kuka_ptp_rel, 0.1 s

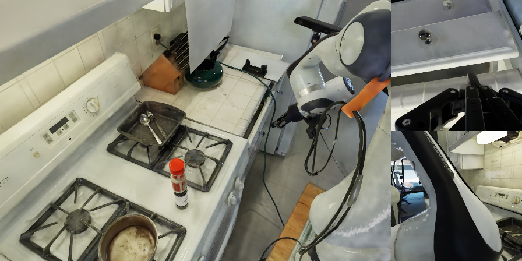R joints -53 17 -2 -134 76 152 -120, 353 -420 32, 55 0 -84, 4 100 3, 0. Camera 151 396 783, 43 -56 -71, -79 -61 0

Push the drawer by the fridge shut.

PTP_REL {A1 -0.81, A2 2.57, A3 0.39, A4 1.38, A5 2.76, A6 -0.78, A7 -3.99}
